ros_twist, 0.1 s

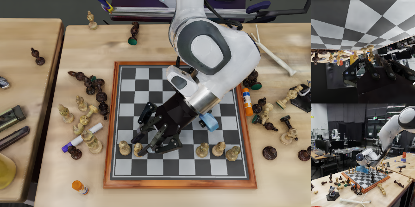R 660 -145 65, 46 -71 -53, 87 48 11, 31. Camera 862 -104 693, -45 0 -89, 0 100 -1

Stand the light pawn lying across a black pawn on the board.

twist: {linear: {x: -0.007, y: 0.018, z: 0.103}, angular: {x: 0.03, y: 0.05, z: -0.01}}
gripper: {position: 0.036}
